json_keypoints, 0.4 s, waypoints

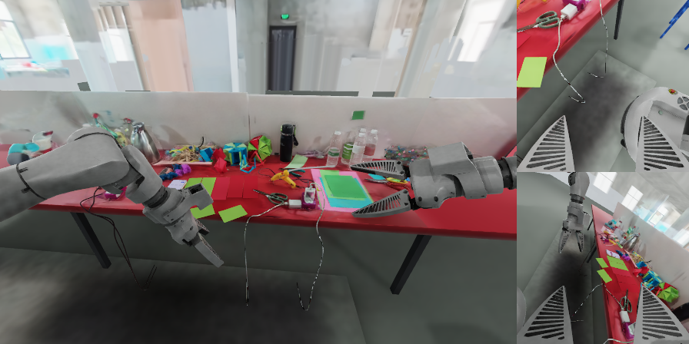R 471 -213 317, 43 79 -44, 85 -20 49, 119. L 472 169 111, 20 -37 -91, -87 -49 0, 119. Base. Camera 43 26 612, 87 1 -50, 0 -100 -1
{"right": {"points": [419.0, -307.3, 368.9, 411.7, -198.9, 282.8, 529.9, -226.2, 350.3]}, "left": {"points": [447.4, 213.1, 220.3, 411.1, 135.2, 111.5, 532.5, 202.9, 111.3]}, "base": [0.0, 0.0, 0.000]}

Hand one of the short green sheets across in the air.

{"right": {"points": [419.0, -307.3, 369.0, 411.8, -199.0, 282.8, 530.0, -226.4, 350.5]}, "left": {"points": [447.6, 213.2, 220.3, 411.5, 135.3, 111.5, 532.6, 203.0, 111.4]}, "base": [20.0, -0.7, 0.000]}
